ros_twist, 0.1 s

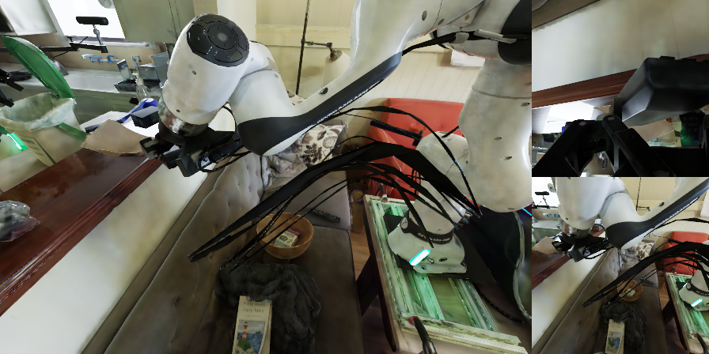R 721 130 714, 63 -34 -70, 45 89 -3, 56. Camera 397 518 980, 16 -77 -62, -98 -21 1

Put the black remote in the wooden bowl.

twist: {linear: {x: -0.018, y: -0.005, z: 0.000}, angular: {x: 0.01, y: 0.02, z: 0.00}}
gripper: {position: 0.017}
